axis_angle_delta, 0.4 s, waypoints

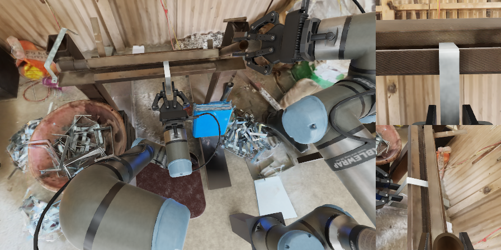R 554 -184 908, 51 64 -57, 79 -9 60, 32. L 599 1 687, 100 -1 7, -1 -100 -1, 29. Camera 228 23 1286, 33 -11 -94, -16 -99 6

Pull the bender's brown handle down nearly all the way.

right position: -1.4 0.1 -1.6; rotation: -0.03 -1.00 0.08 5.7
left position: 0.1 0.0 0.0; rotation: -0.33 -0.91 -0.26 0.1; gripper: 2.9
